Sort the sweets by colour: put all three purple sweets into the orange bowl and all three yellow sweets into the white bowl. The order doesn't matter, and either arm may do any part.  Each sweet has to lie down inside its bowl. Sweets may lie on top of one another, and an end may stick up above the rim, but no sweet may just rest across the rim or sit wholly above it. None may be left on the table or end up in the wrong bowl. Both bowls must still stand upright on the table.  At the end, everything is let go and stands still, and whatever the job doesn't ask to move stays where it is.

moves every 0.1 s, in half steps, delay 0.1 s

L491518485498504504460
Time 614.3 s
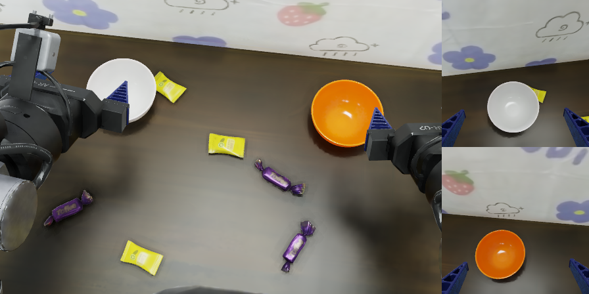C570 R562665323495559581600501505104e562660218 L454666334521558579597497477103e431661227

L482538469494508508460
L475548457489514513463e426484464
L473548454485520517482e410476473
L482534467489514515493
L482534465489516513500
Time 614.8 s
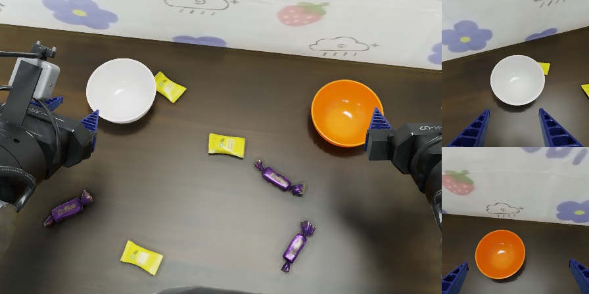C570 R562665323495559581600501505104e562660218 L449675325523565572594504466052e420658221

L477544455485524517500
L476532469489512513500
L480532469489514511500
L477542457483524513500e453474491
L478532471489514509500
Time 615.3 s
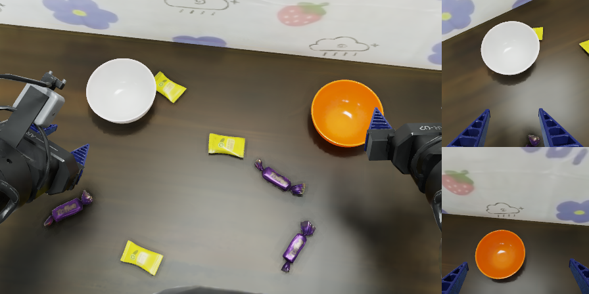C570 R562665323495559581600501505104e562660218 L445684316527576560586510449052e411654219

L478530473489514509500
L477542459483524511500
L471552456479526513500
L473554458479526511500
L478556461479528509500
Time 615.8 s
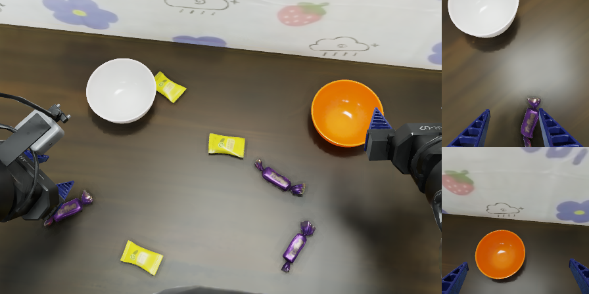C570 R562665323495559581600501505104e562660218 L439696305529587540570509429052e402649219

L482552467480526507500
L489534481488516503500
L493528486492510500500
L495530488494510502500
L495528490494508502500
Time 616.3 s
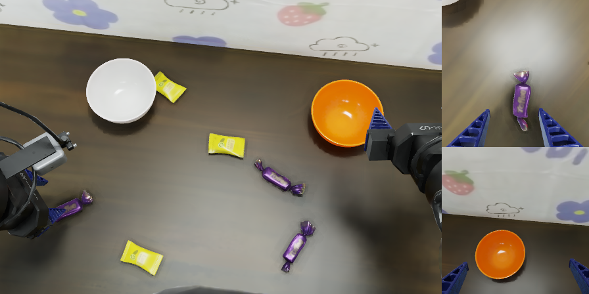C570 R562665323495559581600501505104e562660218 L436705300531591526559503419052e398646221

L496522492496506500500
L496518494
L498516492496502500500
L498514492496504500500
L500512496
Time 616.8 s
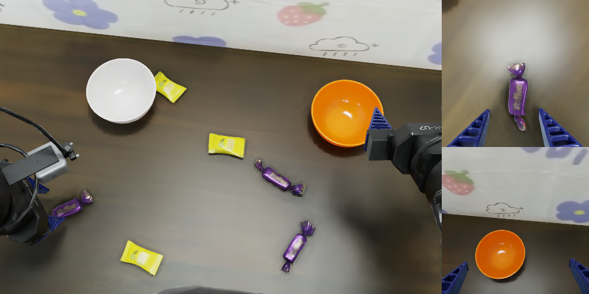C570 R562665323495559581600501505104e562660218 L435710298532592522555501417052e398646221

L498512496498502500500
L498512494496504500500
L500510496
L500504500
hold
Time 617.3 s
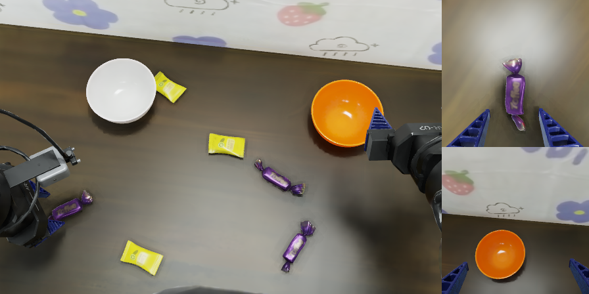C570 R562665323495559581600501505104e562660218 L434712297532593520553500415052e398646222

hold
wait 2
L504504500
L506508502
L506510502
L504510504
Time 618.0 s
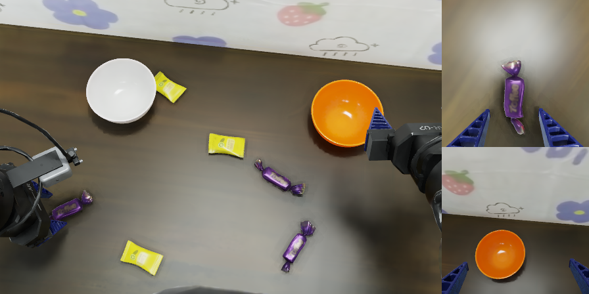C570 R562665323495559581600501505104e562660218 L435713298532593519553500415052e399646222

L504512504
L504512504
L504510502
L504510502
L506510504
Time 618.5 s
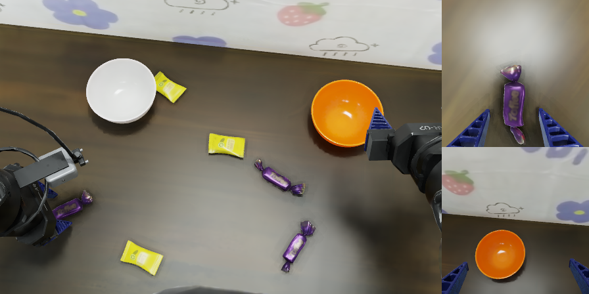C570 R562665323495559581600501505104e562660218 L436716298532593519553500415052e400647223

L506512504
L504510502
L502508500
L500506502
L500506502
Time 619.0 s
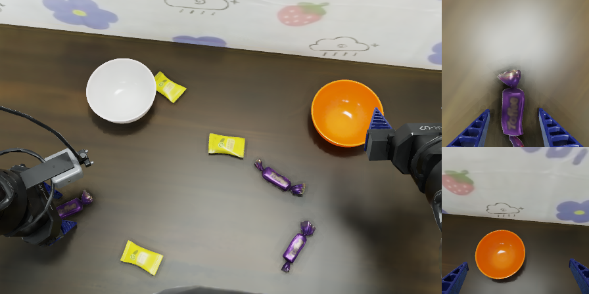C570 R562665323495559581600501505104e562660218 L437718299532593519553499415052e401648223

L500506500
L500506500
L498508500
L498508500
L500506500
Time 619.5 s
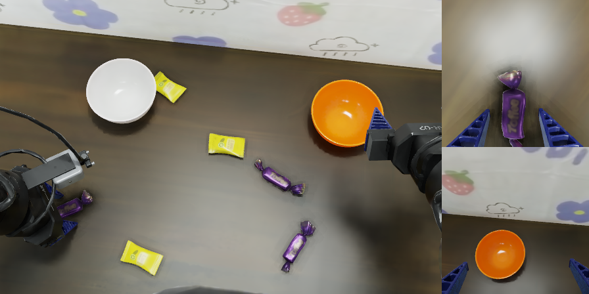C570 R562665323495559581600501505104e562660218 L437720299532593520553500415052e401648223

L500500500
L500500500
hold
hold
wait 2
L500498500500500500460
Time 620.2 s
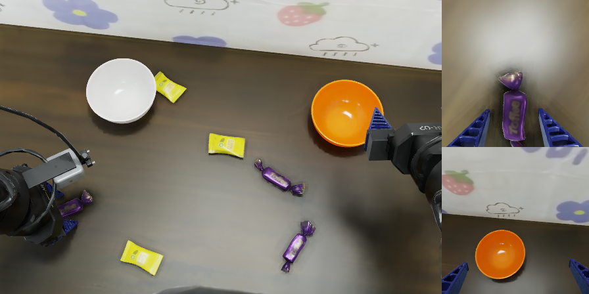C570 R562665323495559581600501505104e562660218 L437720299532593520553500415052e402649224

L500496500500500500460
L500496500500500500462
L500496502502500500479
L500498502502500500479
L498498500500500500479
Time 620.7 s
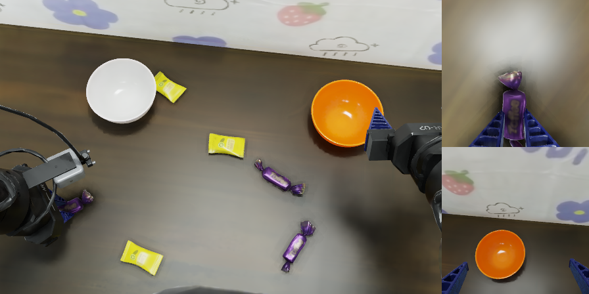C570 R562665323495559581600501505104e562660218 L437719299532593520553500415021e402649224

hold
hold
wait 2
L518482507
L537462514502500498490
L568446528508500494490
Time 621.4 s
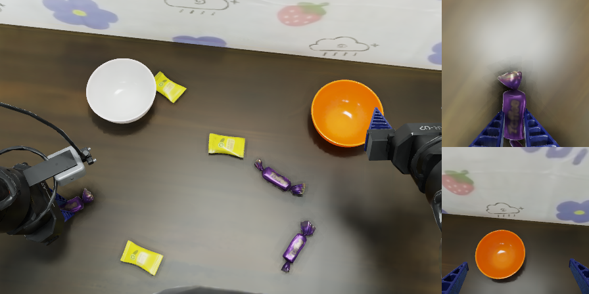C570 R562665323495559581600501505104e562660218 L439717300532593520553499415021e402649225

L586440533509498491490
L582448531509500491490
L568462526508500494490
L561468522508498494490
L545476515506500496490
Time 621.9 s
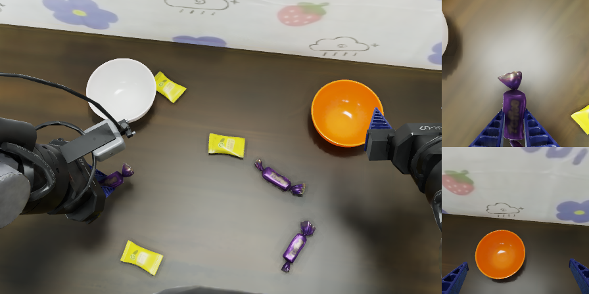C570 R562665323495559581600501505104e562660218 L458705307538589527555501417021e408652231

L545478515506500496490
L555476521506498494490
L566470524506498492490
L545480517504500496490
L545482515506500496490
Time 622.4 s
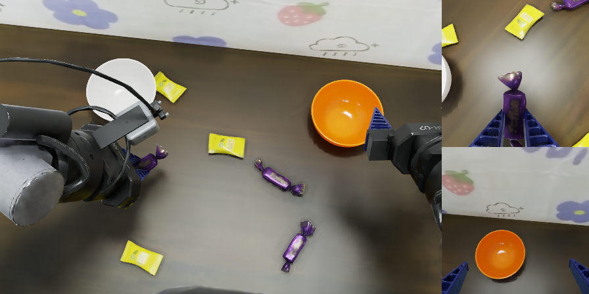C570 R562665323495559581600501505104e562660218 L472698312542585532557502418021e415654237

L555478521506498494490
L568472524508500492490
L545482517504500496490
L545488515504498496490
L555484521506498494490
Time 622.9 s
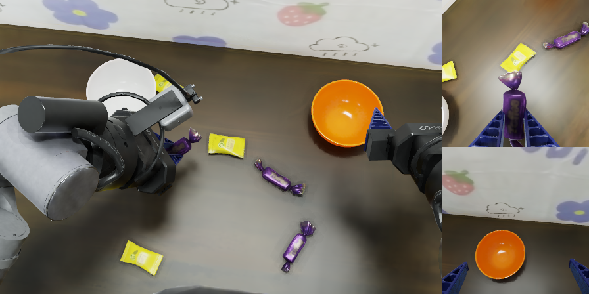C570 R562665323495559581600501505104e562660218 L483693317546581536558503419021e421656241

L567480522506500492490
L545486517
L547488515502498496490
L557488523504498494490e518492531
L570484524506500494490e516488537
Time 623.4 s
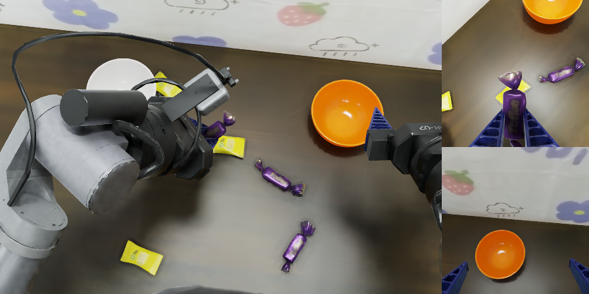C570 R562665323495559581600501505104e562660218 L497688322550577540560503420021e429656246

L543490515
L547492515504500496490
L557492523504498494490
L569492522504498494490e524486535
L547494517e504482534
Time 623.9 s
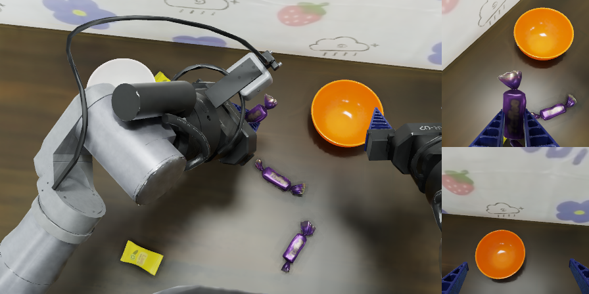C570 R562665323495559581600501505104e562660218 L512685328553572544561502421021e436654252

L543500517504502498490
L557500523504500494490
L567502522504498494490
L547502515e510480531
L545510515502500496490e504476536
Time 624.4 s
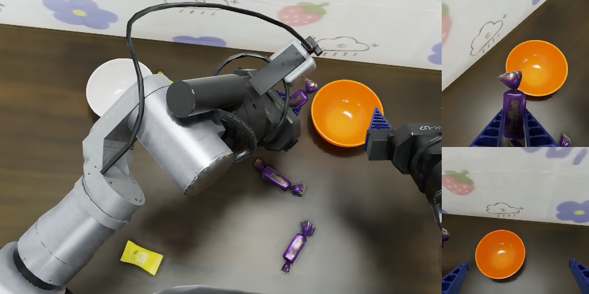C570 R562665323495559581600501505104e562660218 L526684333557568547563501422021e443652258

L555516523504500498490
L565520522502500496490
L545512515
L533528514502498498490e511480523
L545542517504498496490e518478525
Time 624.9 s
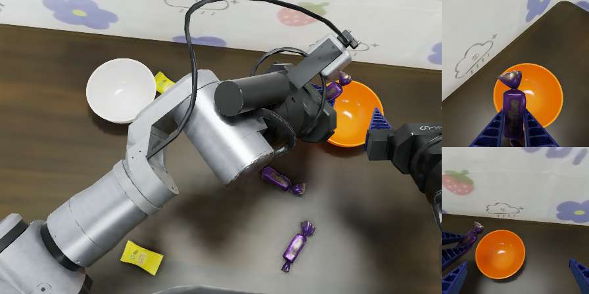C570 R562665323495559581600501505104e562660218 L539687338559564548563500423021e449647264

L545550515
L531536510502500500490
L514534507
L508540506e507486514
L506538504e503484518
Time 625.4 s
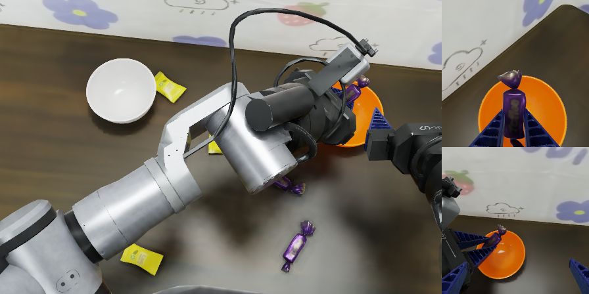C570 R562665323495559581600501505104e562660218 L548697341561562550564500423021e455644266

L502530504
L502526500500500500490
L506520500
L502518500e503488512
L502514500e499486514
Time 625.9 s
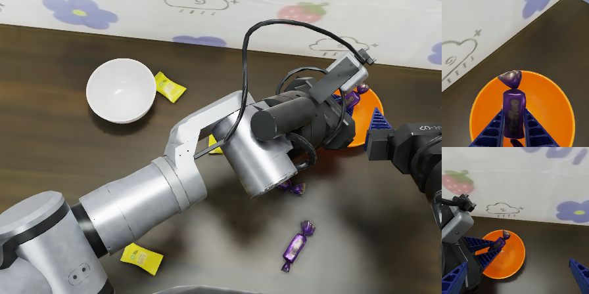C570 R562665323495559581600501505104e562660218 L549703342561562550564499423021e457642268

L500512502
L502514500
L504512500
L502508500
Le497490510
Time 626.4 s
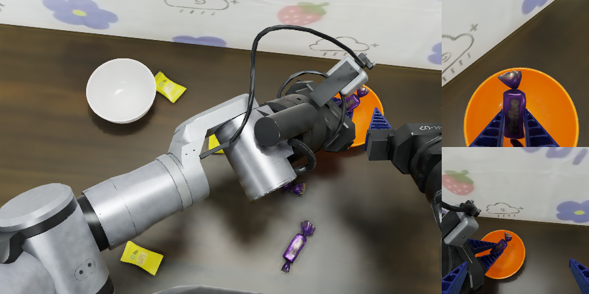C570 R562665323495559581600501505104e562660218 L550706342560562550564500423021e458640270

Le497492510
hold
hold
hold
hold
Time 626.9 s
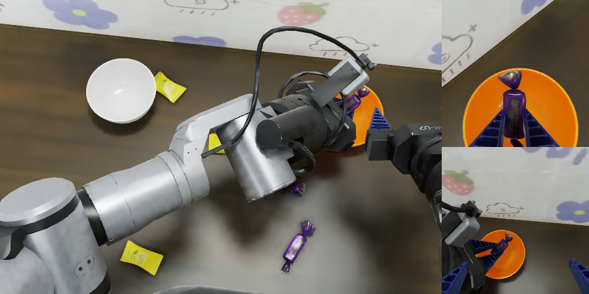C570 R562665323495559581600501505104e562660218 L550706342561562550564500423021e457639271

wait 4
L500500502500500498514
L500498502500500498513
L492476498500504504511
L486452495498508508500
L469448490497514514500
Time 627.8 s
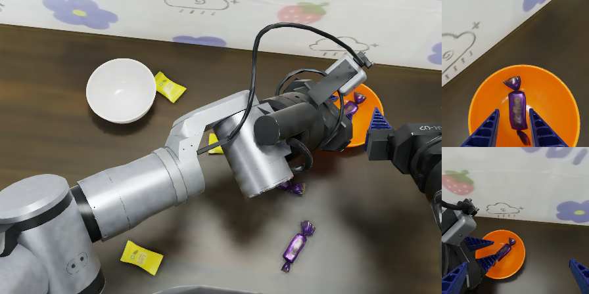C570 R562665323495559581600501505104e562660218 L548704342560564549563501422033e455638272

L451460485495518518500e442456542
L459472488497514514500e456462533
L457484487499518516500
L445496479495522518500
L451498491495514514500
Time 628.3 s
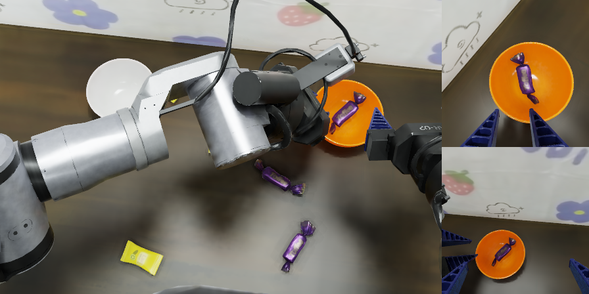C570 R562665323495559581600501505104e562660218 L535697338555575537550506414033e443630280

L455502487495516512500
L443506481493522516500
L449506491495516514500
L455508489495516512500
L443516483493522514500
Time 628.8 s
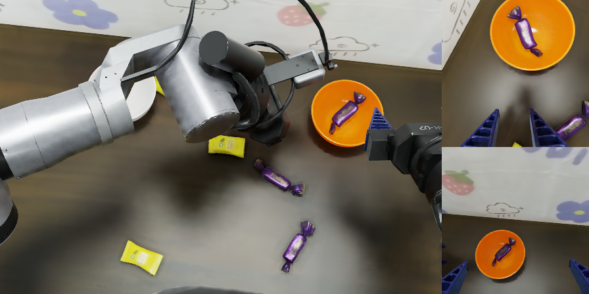C570 R562665323495559581600501505104e562660218 L522699335549584524534507406033e436625283

L449514491495516510500
L451516491493516510500
L447520485491520513500
L451518493493514510500
L464516494494510506500
